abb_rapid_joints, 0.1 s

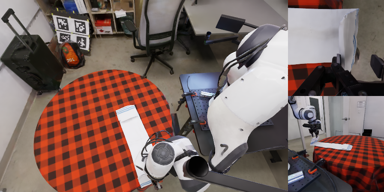R joints 50 32 -12 -121 27 159 -2, 488 360 97, 8 14 -99, -28 95 11, 53. Camera 528 390 896, -4 -53 -84, -100 8 0
MoveAbsJ [49.7,32.3,-12.5,-121.2,27.4,159.3,-1.7], vmax, fine, tool0;
g_MoveTo 53.5;

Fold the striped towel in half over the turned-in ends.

MoveAbsJ [68.4,38.0,-28.9,-117.0,11.2,153.5,17.7], vmax, fine, tool0;
g_MoveTo 87.6;
